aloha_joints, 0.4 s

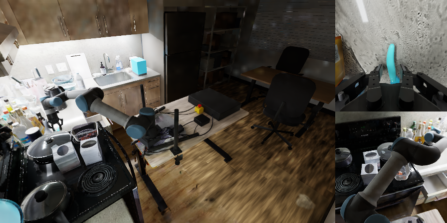R joints -245 -19 33 -88 -77 39, 520 -655 -27, 9 33 -94, -96 27 0, 39. Camera 568 789 885, -58 -58 -56, -71 71 0
[-4.271, -0.337, 0.577, -1.542, -1.344, 0.687, 0.45]

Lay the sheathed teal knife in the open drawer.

[-4.271, -0.338, 0.579, -1.543, -1.342, 0.692, 0.00]
